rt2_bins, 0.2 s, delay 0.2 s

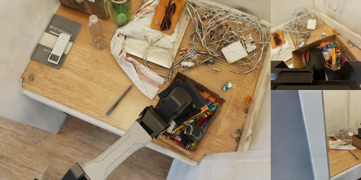R 601 -232 89, 67 -27 -69, -48 -87 -12, 73. Camera 360 -186 1007, 23 11 -97, 45 -89 0

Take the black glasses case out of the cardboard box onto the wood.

0 128 128 128 128 128 128 0
